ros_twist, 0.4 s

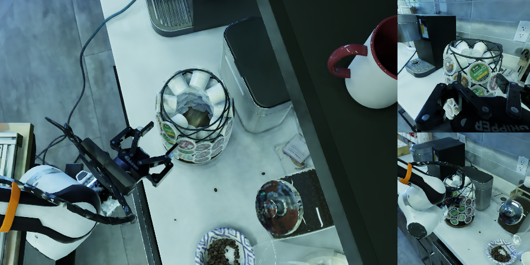R 549 165 245, 64 73 -23, 75 -66 1, 73. Camera 628 -86 1157, 0 27 -96, 100 0 0

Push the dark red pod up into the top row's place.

twist: {linear: {x: 0.049, y: -0.060, z: -0.034}, angular: {x: -0.06, y: 0.02, z: 0.68}}
gripper: {position: 0.074}
